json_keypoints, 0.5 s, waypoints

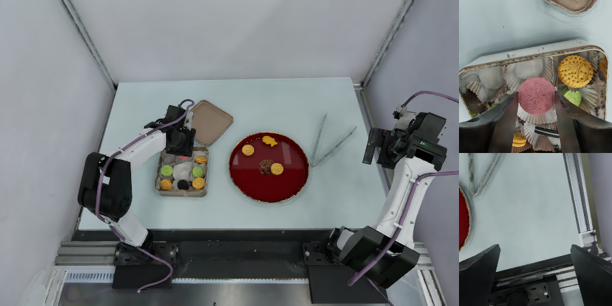R 225 -425 229, 55 -15 -82, -26 -97 0, 85. L 350 200 81, 43 -9 -90, -19 -98 1, 42. Camera -175 0 967, 51 3 -86, 1 -100 -3
{"right": {"points": [159.0, -406.4, 327.7, 238.4, -373.8, 228.7, 211.2, -475.2, 229.2]}, "left": {"points": [297.9, 210.7, 188.3, 344.0, 169.4, 80.9, 355.6, 230.7, 80.4]}}

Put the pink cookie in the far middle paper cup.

{"right": {"points": [159.0, -406.4, 327.6, 238.3, -373.6, 228.8, 211.3, -475.1, 229.1]}, "left": {"points": [306.2, 219.6, 172.9, 356.5, 184.1, 66.8, 366.5, 234.7, 67.1]}}
